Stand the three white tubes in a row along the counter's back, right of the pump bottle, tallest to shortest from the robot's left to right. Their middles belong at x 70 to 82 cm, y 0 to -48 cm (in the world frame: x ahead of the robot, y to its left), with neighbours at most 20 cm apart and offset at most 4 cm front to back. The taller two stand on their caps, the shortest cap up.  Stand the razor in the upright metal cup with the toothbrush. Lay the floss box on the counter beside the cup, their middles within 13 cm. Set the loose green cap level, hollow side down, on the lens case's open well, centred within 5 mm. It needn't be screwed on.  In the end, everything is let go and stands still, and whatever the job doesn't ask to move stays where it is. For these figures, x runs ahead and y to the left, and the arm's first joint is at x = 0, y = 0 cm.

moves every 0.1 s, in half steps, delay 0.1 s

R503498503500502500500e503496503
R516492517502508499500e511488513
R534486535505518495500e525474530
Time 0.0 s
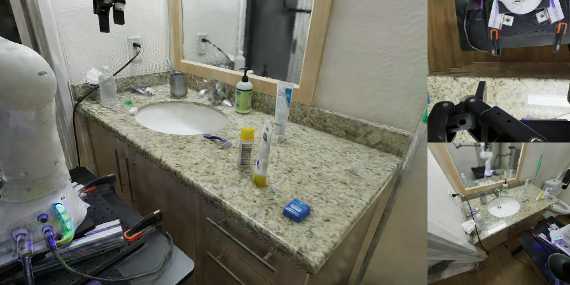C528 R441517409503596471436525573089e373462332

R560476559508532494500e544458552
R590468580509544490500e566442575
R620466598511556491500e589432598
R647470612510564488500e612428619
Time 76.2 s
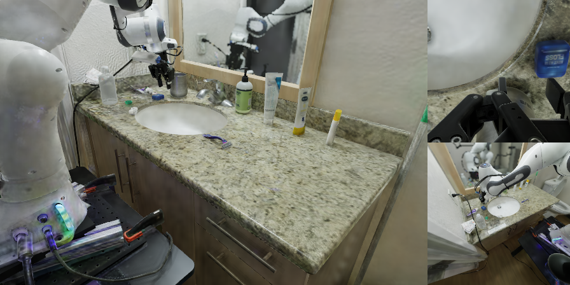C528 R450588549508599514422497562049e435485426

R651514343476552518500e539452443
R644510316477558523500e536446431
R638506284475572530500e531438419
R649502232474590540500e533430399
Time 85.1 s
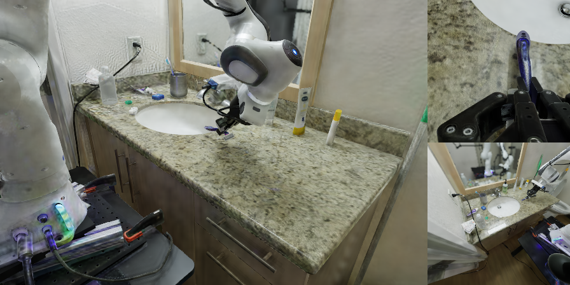C528 R505587444457576549572497569010e447460380

R488448484493500504490
R488476484493498504490
R488494484492498506490
R490502485492498506490
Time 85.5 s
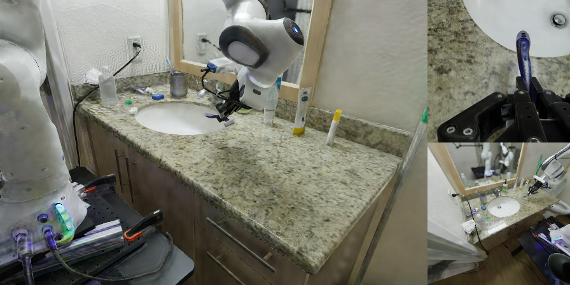C528 R504581444458576549573496569010e443457378

R492504485492498506490
R494502486494498507490
R497500489495498505490
R502500494
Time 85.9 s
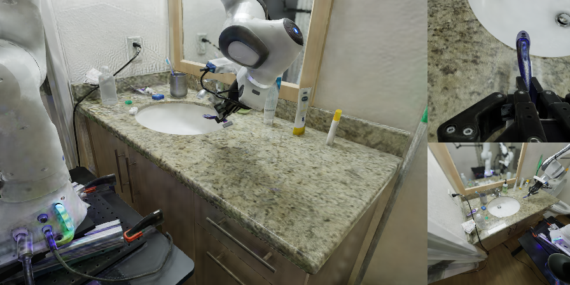C528 R503581442456576547572499569010e442457378

R504498499
R505498504
R505498505
R503500503
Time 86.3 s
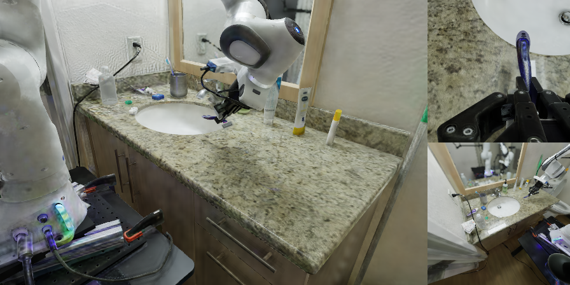C528 R503581441455577546572500569010e442457378

R503502503
R501504502
R501504502
R499504502
R501504502
hold
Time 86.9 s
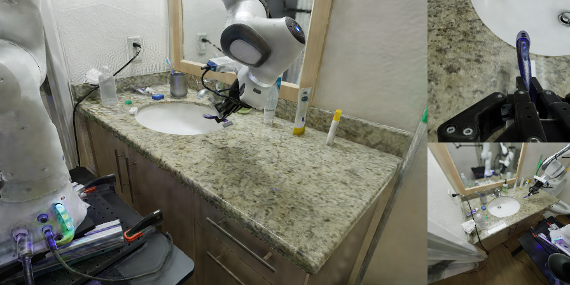C528 R503581442455577546572500570010e443457378

hold
hold
hold
hold
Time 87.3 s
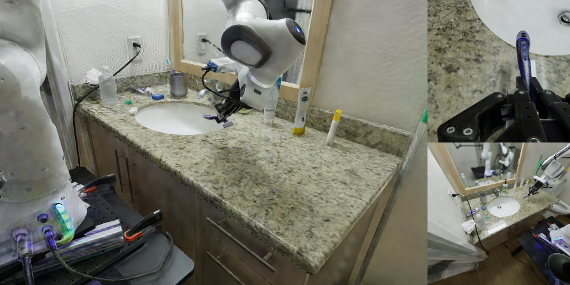C528 R503581442455577546572500570010e443457379

hold
R502502507499496496490e499500504
R507508525499482483490e498502514
R519514557496460463490e498506530
R533518603498434441490e497510549
R539512657500410421490e494516567
R535496714506390406490e489520582
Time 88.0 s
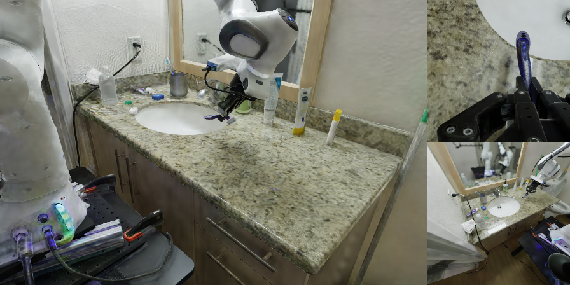C528 R506582453464587532550489586010e441458384

R517472769515374396490e480524592
R509474704515406425490e485520567
R483454730520398422490e480522569
R453428761526386414490e473524571
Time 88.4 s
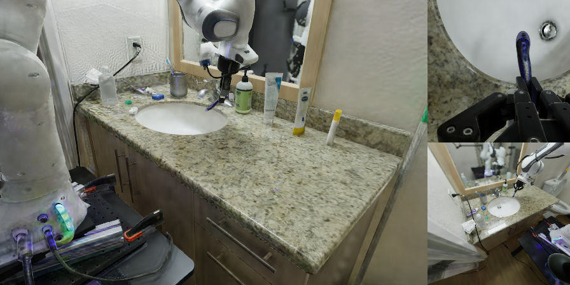C528 R505577489491596525489475596010e438460396

R463440704521410433490e480520555
R406416742528404431490e468522562
R362396758534394424490e461524564
R394418697527418441490e472520548
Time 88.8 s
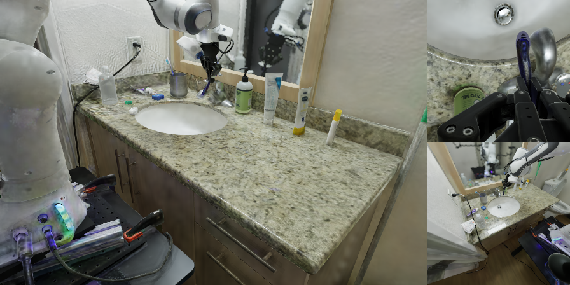C528 R492564526512592538435478573010e432463404

R353410695531418442490e465520548
R343406678533420443490e467520545
R342404663532424447490e468520541
R370426621526442460490e475516530
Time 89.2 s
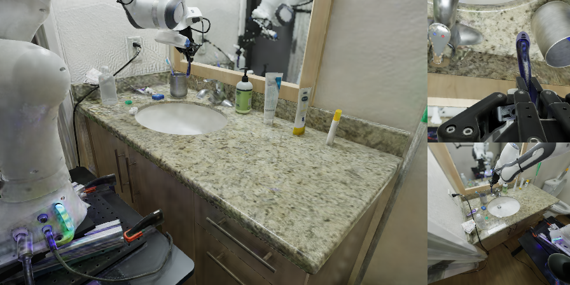C528 R465550554516581557408492538010e426465411

R430456570517464476490e488512520
R484478533511480484490
R515490515507490490490
R518494509506494493490
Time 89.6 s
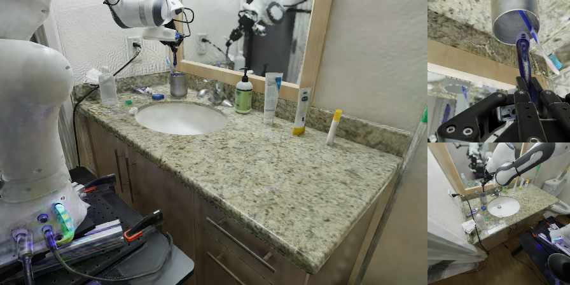C528 R455545562515576563403498525010e423466413

R512494508506494493490
R509492507505494495490
R507494504503496497490
R506496502
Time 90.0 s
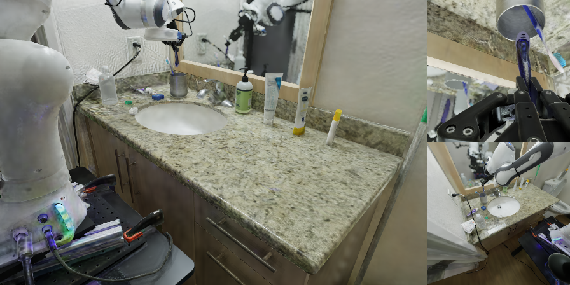C528 R457544563516575564403500523010e423466414

hold
hold
R496500501
R496500501
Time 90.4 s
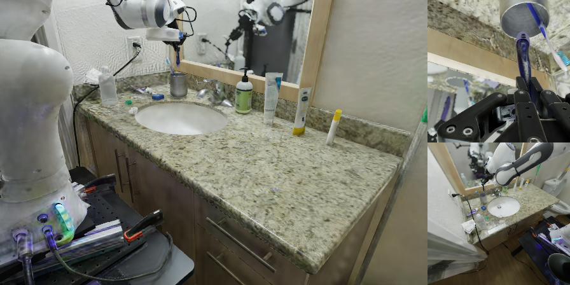C528 R457544563516575565403501523010e424466414

hold
hold
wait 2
R500518508
R501536517
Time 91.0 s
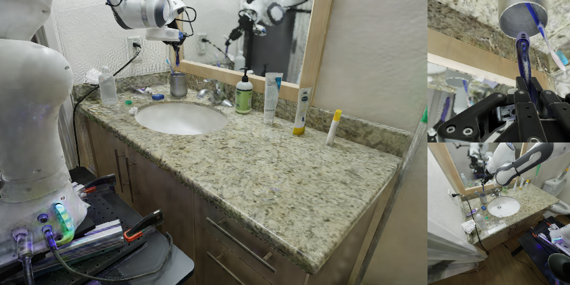C528 R457544563515575565403500523010e424467414

R503562528
R504580537
R504572537
R504570537
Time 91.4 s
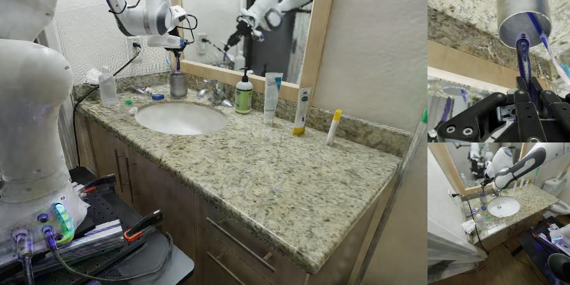C528 R457553566514575564403499523010e425471418

R503564534
R504564530
R503568528
R504562524
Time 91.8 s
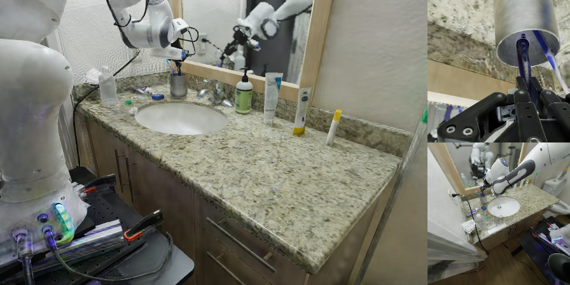C528 R458565570514575564403498523010e427478424

R503556520
R502542515
R501532511
R502516509
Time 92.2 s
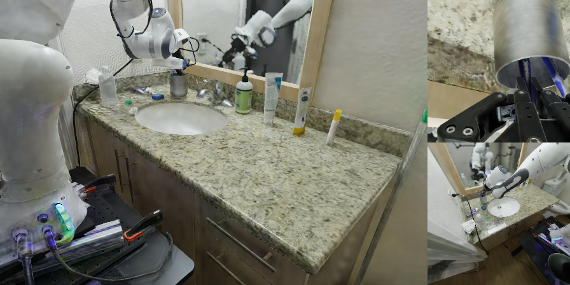C528 R458574571513575564403498523010e428483428

R500506506
R501498504502500494514
R499496504502500494513
R499496502500500494513
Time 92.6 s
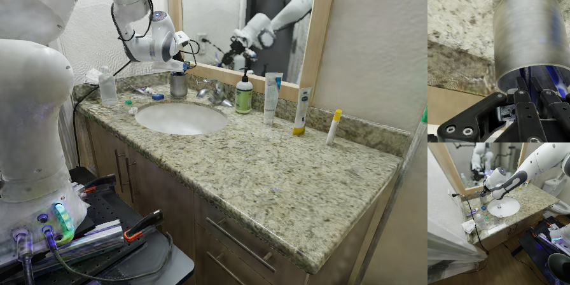C528 R459574572514575565403498523019e428484429

hold
R494484490
R492468477
R490434456
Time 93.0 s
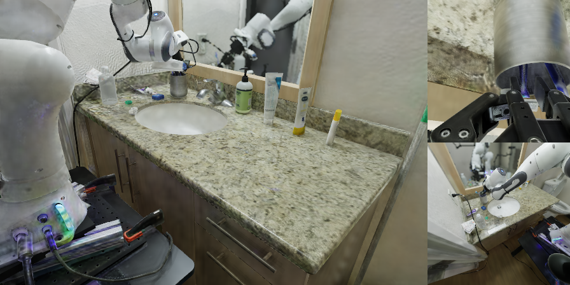C528 R458574573515574565402501522024e427483428

R488406432
R484386417498502501525
R483380408495502503525
R483402412493502504531
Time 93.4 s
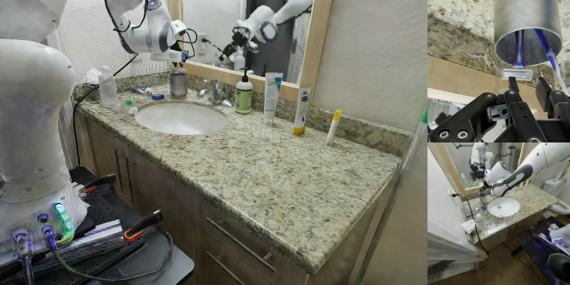C528 R457558569516572568402501522036e425476423

R484430418490502506522
R485466435490502506513
R486492448492502506500
R489506459492502506500
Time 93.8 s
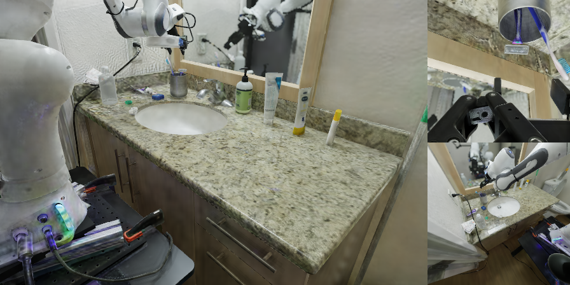C528 R457548563516572567402502522058e423468416

R489510466492502506500
R492506471495502505500
R491504473495502505500
R493500475495502505500
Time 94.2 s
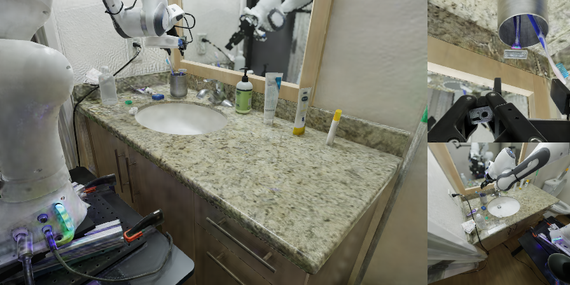C528 R456550562516573566403501522058e423467414

R495498480
R498498487
R499498496
R500502500
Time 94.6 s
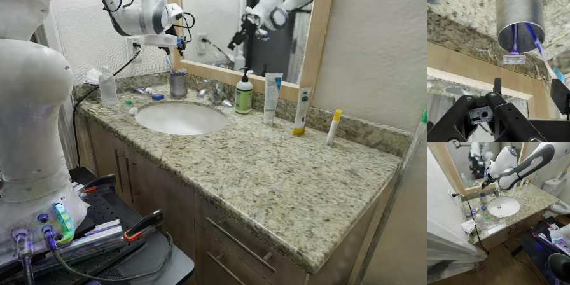C528 R455549559515575565403500523058e423465412

R499504504
R501502504
R500502506
R500500506
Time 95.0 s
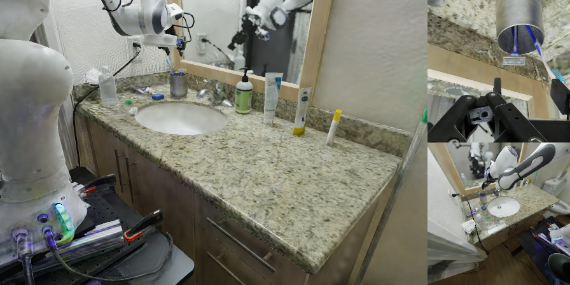C528 R455549558515575565403500523058e423465412

R500500506
R500500506
R500500506
R500500506
R501508504499504504500e500504506
R503528497494514515500e502508509
R504560487487528532500e504514516
R499592473477544552500e508520523
R486618463470558568500e510528530
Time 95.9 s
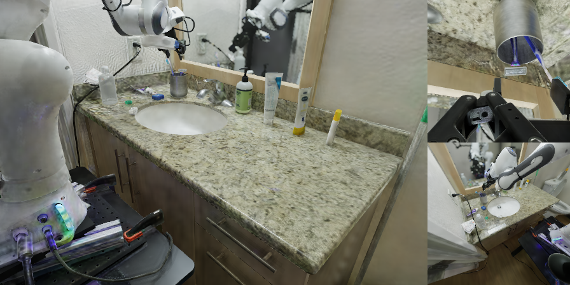C528 R455554556513579560406492532058e423466413

R465634455462570583500e512534537
R437638451457578594500e513540541
R406632450451584600500e513544543
R380614454448586604500e514546546
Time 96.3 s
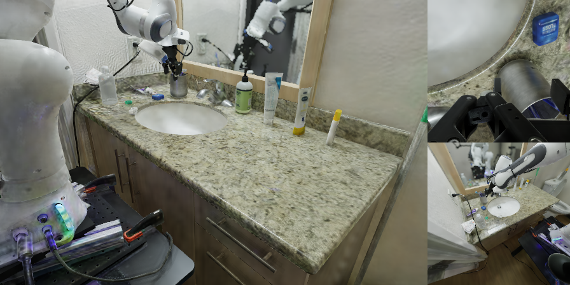C528 R447577544489592537440464571058e425470417

R359590462443582604500e513548543
R346560471442576602500e513548543
R347532484444568596500e512546539
R358508495446558589500e511544536
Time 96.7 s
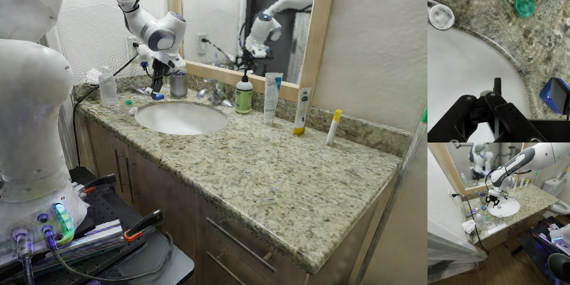C528 R427589537456587522487469594058e426474421

R379492503453548576500e508540531
R407484511462536562500e507534527
R440486514473526542500e505526520
R469492514483516524500e502520515
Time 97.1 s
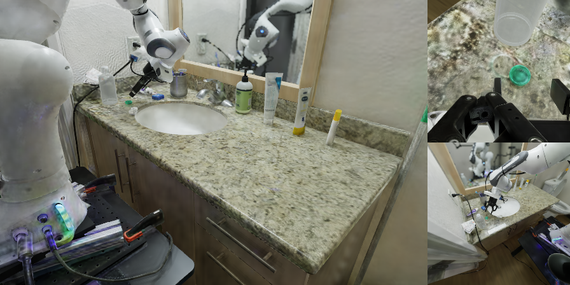C528 R407587535428567517519495598058e428479425

R488496513490510512500
R497498512496506505500
R501500511
R502502509
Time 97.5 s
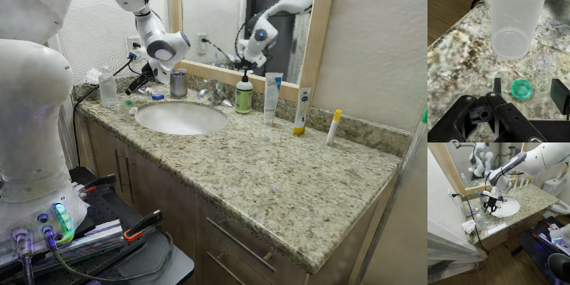C528 R406587536426565517522499598058e428480426

R502502509
R502504507
R501504504
R501504502
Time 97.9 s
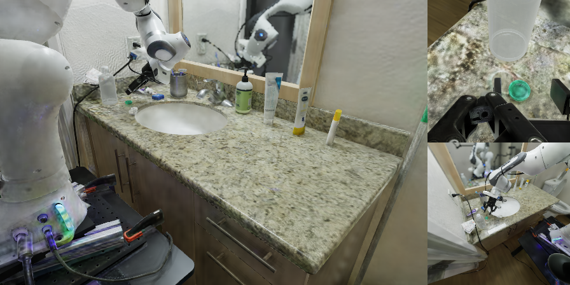C528 R405587536425564518523500597058e428480426

hold
hold
hold
hold
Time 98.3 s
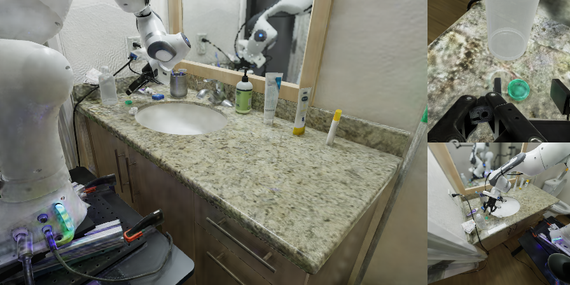C528 R406587537425564518523500597058e428481427

hold
R487516501
R478530504
R472538504
R473542507
R480536511
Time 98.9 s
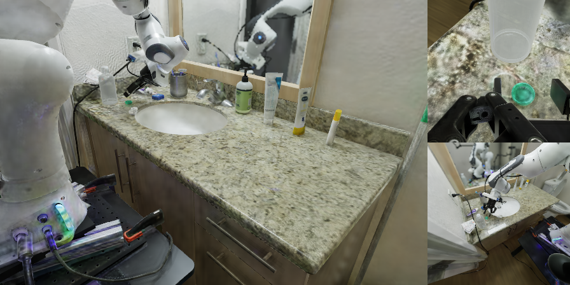C528 R402591536424563516522502597058e427482428

R490532512
R499526512
R503524511505500497500
R503524511505500497500
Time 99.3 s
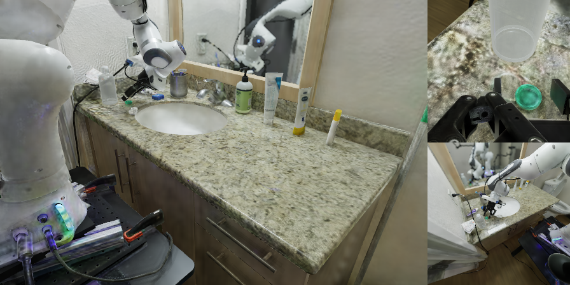C528 R400594536424564516523503597058e427484429

R503526511505500497500
R504526509507500496500
R504520509507500496500
R504514509507500496500
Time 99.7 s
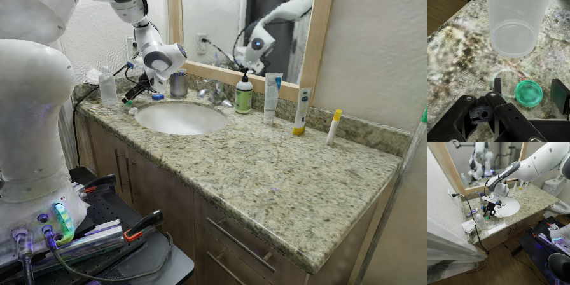C528 R400597537424564515523504597058e427486430

R502508509507500496500
R502506509507500496500
R502506509507500496500
R502506509507500496500
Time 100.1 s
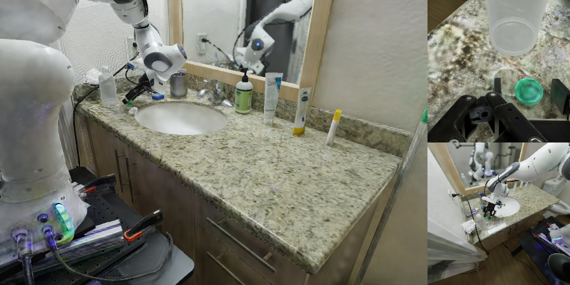C528 R401598537425564516523503597058e427486431

R500504506507500498500
R499504502
hold
R501500496
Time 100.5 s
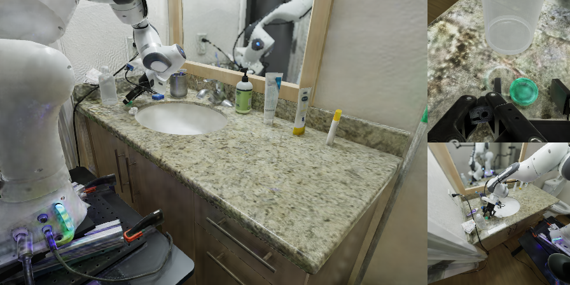C528 R400598538426564518523500597058e427487431

R502498494
R502498494
R502498494
R501498496
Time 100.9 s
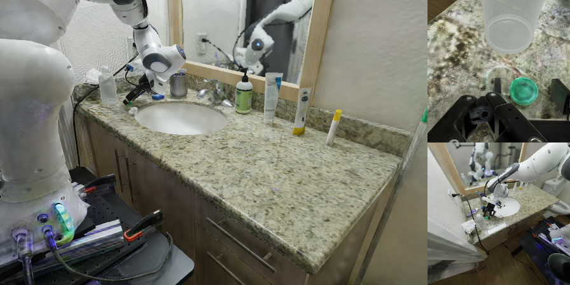C528 R401599538425564518523500597058e427487431

R501498496
R499496498
R499496498
R499496498
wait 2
R501496498500500500460
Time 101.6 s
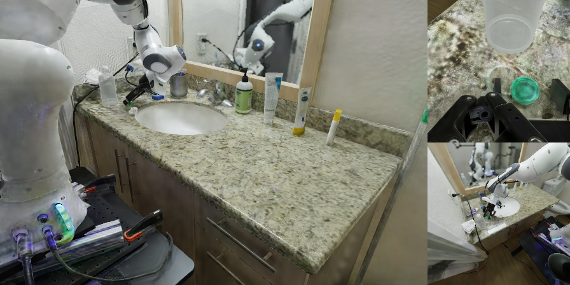C528 R401599538425564518523500597058e427487431

R501496498500500500460
R501498498500500500460
R501498498500500500460
R500500500500500500465
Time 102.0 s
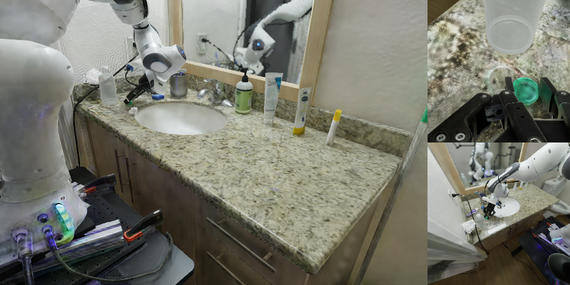C528 R400598538425564518523500597033e427486430

R500500500500500500469
R502500501500500500469
R502500501500500500469
R500484500
R500468500
R500456500
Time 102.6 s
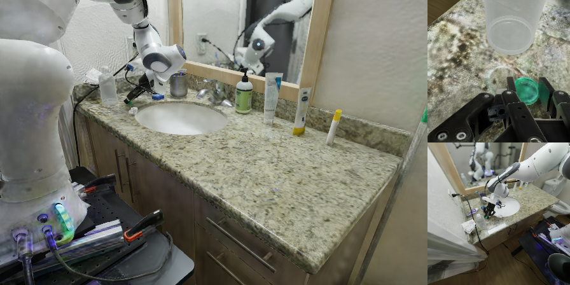C528 R401597538425564518523500597031e427486430

R499450498
R497462495
R496476491494500500490
R496490491493500502490
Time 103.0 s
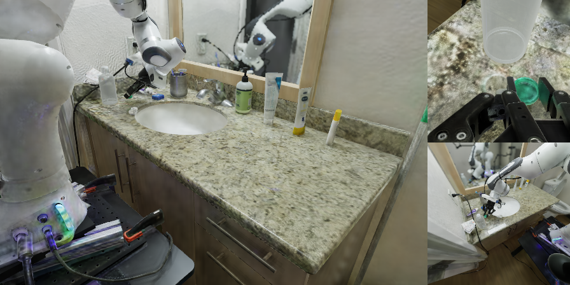C528 R401591539426564520523496597031e427483428

R494498490491500502490
R496500491491500502490
R496498493493500502490
R498498493493498502490
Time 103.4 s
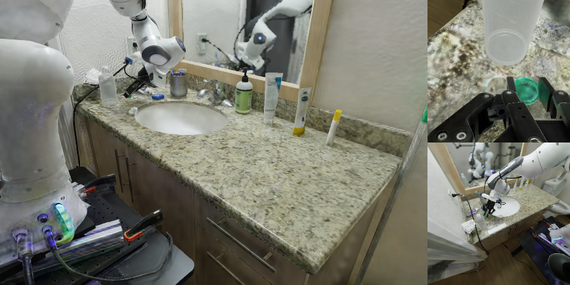C528 R401591538426564520524498597031e426482428

R499498496
hold
R504500501
R503500503
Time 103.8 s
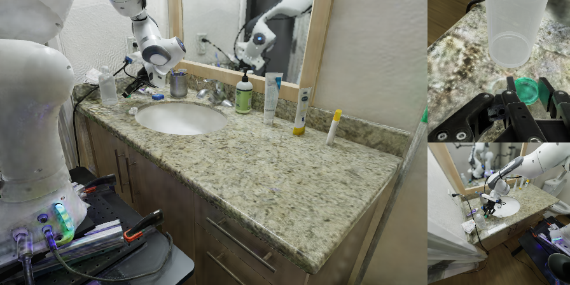C528 R400591537425564518523501597031e426482428

R503500505
R501502504
R501504504
R499504502
